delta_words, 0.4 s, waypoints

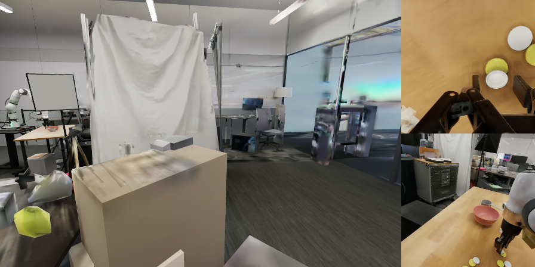R -2686 591 3343, -2 100 -2, 10 2 100, 43. Camera 615, 0 20 98, 100 0 0

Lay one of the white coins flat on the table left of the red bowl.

R left 1 down 24 tipaway 1 tipright 1 close 1
